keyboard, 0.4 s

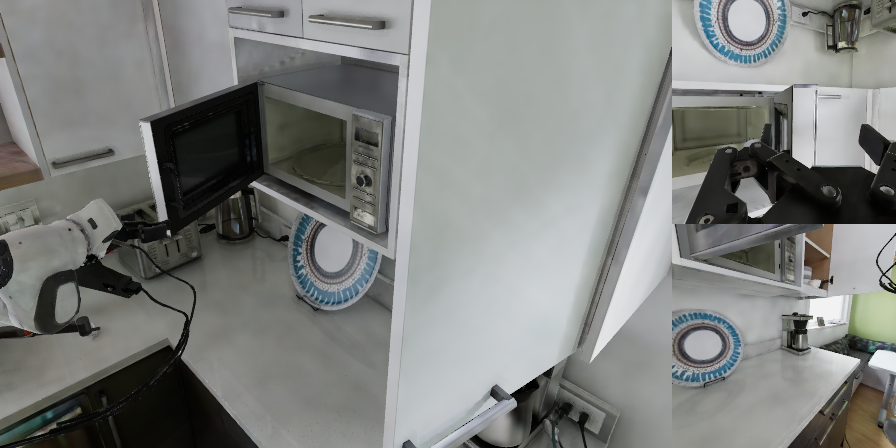R -393 484 903, 33 27 90, -94 -1 34, 87. Camera 1058, 0 48 88, 100 0 0

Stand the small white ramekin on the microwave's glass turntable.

> d53 r9 s27 e5 j2 x52
